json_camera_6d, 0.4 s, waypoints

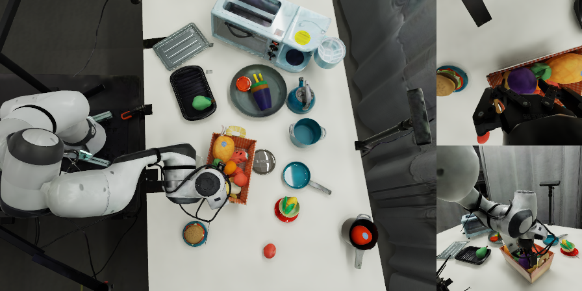R -9 134 1195, 6 7 100, 43 -90 4, 88. Camera 1285, 0 -23 -97
{"arm": {"position": [-0.009, 0.134, 1.195], "rotation": [-0.903, -0.422, 0.082, 0.426, -0.904, 0.044], "gripper": 0.088}}

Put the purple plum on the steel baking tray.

{"arm": {"position": [-0.006, 0.135, 1.198], "rotation": [-0.903, -0.420, 0.095, 0.425, -0.904, 0.047], "gripper": 0.088}}
